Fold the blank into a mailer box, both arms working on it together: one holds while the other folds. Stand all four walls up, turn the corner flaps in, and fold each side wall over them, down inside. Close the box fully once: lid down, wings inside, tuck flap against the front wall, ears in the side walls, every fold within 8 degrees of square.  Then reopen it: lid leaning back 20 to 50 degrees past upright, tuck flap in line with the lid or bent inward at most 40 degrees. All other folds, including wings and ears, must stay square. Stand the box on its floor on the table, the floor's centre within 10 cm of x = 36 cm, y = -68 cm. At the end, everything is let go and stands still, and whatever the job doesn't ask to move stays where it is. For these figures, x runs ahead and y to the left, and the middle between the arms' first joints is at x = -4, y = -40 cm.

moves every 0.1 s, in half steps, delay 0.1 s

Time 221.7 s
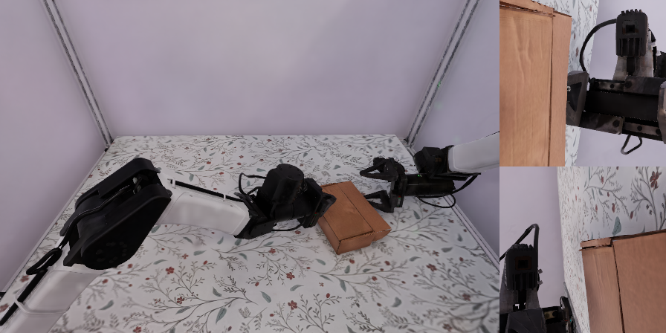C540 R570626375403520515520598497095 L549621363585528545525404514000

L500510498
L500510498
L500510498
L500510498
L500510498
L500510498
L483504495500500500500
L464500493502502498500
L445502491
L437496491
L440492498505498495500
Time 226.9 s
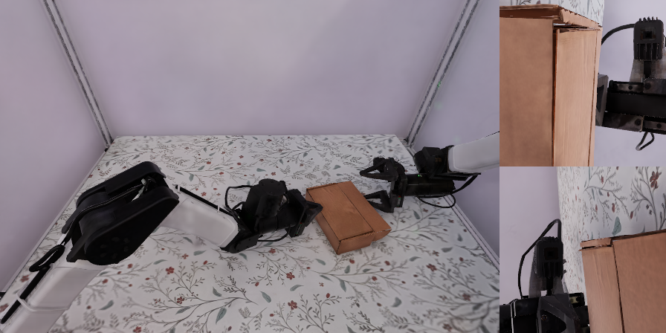C540 R570626375403520515520598497095 L542629363586524545521403511000

L502538489494502509500
L502538489494502509500
L502538491493502507500
L502534491493502507500
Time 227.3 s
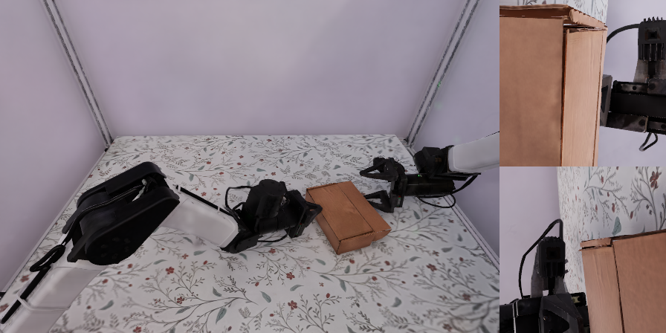C540 R570626375403520515520598497095 L542631363586525545522403512000

L501524494495500505500
L499520494495500505500
L497520496497500505500
L497520495497500505500
L497518496497500505500
L497518496497500505500
L497518496497500505500
L497518496
L497518496
L497516496
L497516496
L497516496
L499516496
L497516496
L497516496
L497516496
L497516496
R500488498 L497514496
R497476496498500500500 L497514496
R495466497 L497514496
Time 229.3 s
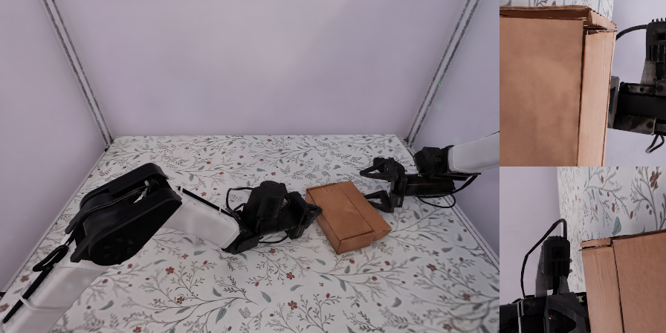C540 R570626375403520515520598496095 L543632363586526545523403512000

R495454497 L497514496
R493444497 L497514496
R493438497 L497514496
R489438498 L497514496
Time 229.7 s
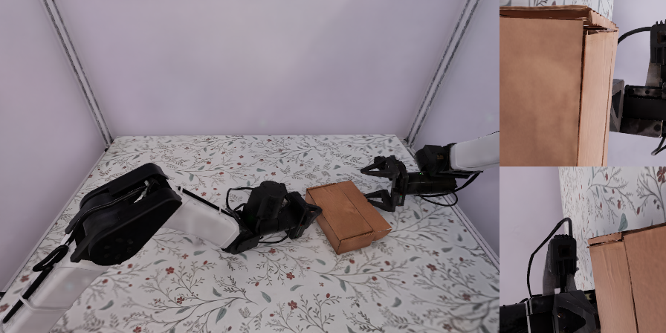C540 R570622375403520515519598495095 L543632363586526545523403512000

R485444495 L497514496
R482448491 L497514496
R480452490 L497514496
R480456490502500498500 L497514496
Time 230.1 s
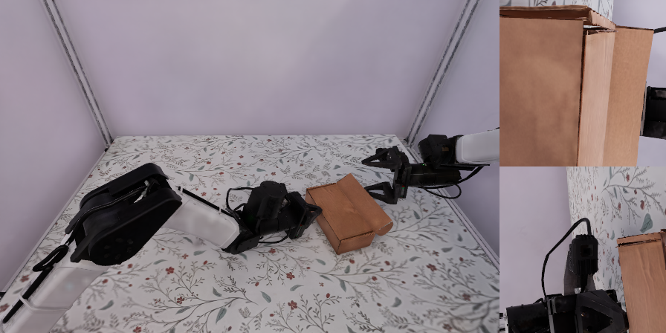C540 R569616375403520516519598495095 L543632363586526545523403512000

R480458490 L497514496
R478460490 L497514496
R478460490503500495500 L497514496
R476462491505500495500 L497514496
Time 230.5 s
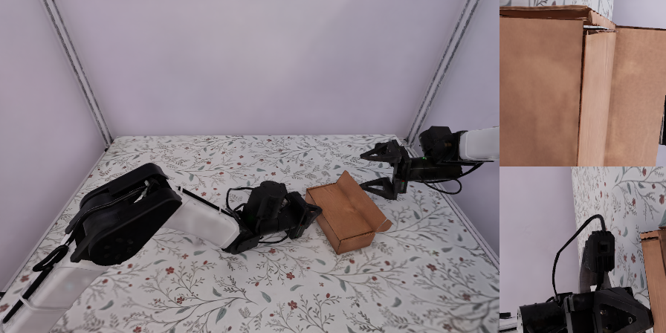C540 R566611374403520515519598494095 L543632363586526545523403512000

R476462491505500495500 L497514496
R475466489505502495500 L497514496
R474468491503502495500 L497514496
R473470489505502495500 L497514496
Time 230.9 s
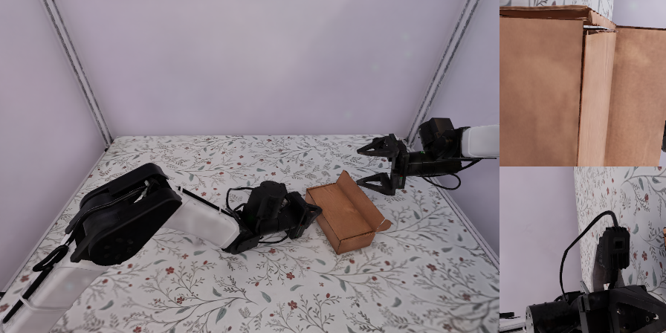C540 R563606373404522515521598494095 L543632363586526545523403512000

R471468490505500495500 L497514496
R480476490505500497500 L497514496
R489484494505500497500 L497514496
R495492497505500497500 L497514496
